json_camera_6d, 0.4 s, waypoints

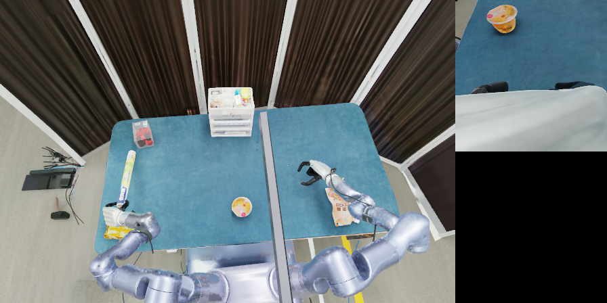R 330 113 1217, -76 41 51, -7 -83 56, 58, tips -4 87 124, -14 135 140, -22 84 85, -38 77 76, -54 79 68. L -472 227 1216, 6 -45 89, -97 18 15, 36, tips -6 90 117, 8 121 141, 19 82 84, 32 76 70, 49 80 63. Camera 1256, -1 -45 -89
{"right": {"position": [0.330, 0.113, 1.217], "rotation": [-0.647, -0.384, -0.658, -0.074, -0.828, 0.556], "gripper": 0.058, "thumb": [-0.004, 0.087, 0.124], "index": [-0.014, 0.135, 0.140], "middle": [-0.022, 0.084, 0.085], "ring": [-0.038, 0.077, 0.076], "little": [-0.054, 0.079, 0.068]}, "left": {"position": [-0.472, 0.227, 1.216], "rotation": [0.233, 0.872, 0.431, -0.971, 0.183, 0.155], "gripper": 0.036, "thumb": [-0.006, 0.090, 0.117], "index": [0.008, 0.121, 0.141], "middle": [0.019, 0.082, 0.084], "ring": [0.032, 0.076, 0.070], "little": [0.049, 0.080, 0.063]}}

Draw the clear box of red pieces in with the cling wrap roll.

{"right": {"position": [0.330, 0.114, 1.217], "rotation": [-0.646, -0.385, -0.659, -0.072, -0.829, 0.555], "gripper": 0.065, "thumb": [-0.004, 0.087, 0.124], "index": [-0.014, 0.134, 0.140], "middle": [-0.022, 0.084, 0.085], "ring": [-0.038, 0.077, 0.076], "little": [-0.054, 0.079, 0.068]}, "left": {"position": [-0.486, 0.223, 1.221], "rotation": [0.268, 0.860, 0.435, -0.963, 0.223, 0.151], "gripper": 0.000, "thumb": [-0.006, 0.090, 0.118], "index": [0.008, 0.121, 0.141], "middle": [0.019, 0.082, 0.084], "ring": [0.032, 0.076, 0.070], "little": [0.049, 0.080, 0.063]}}
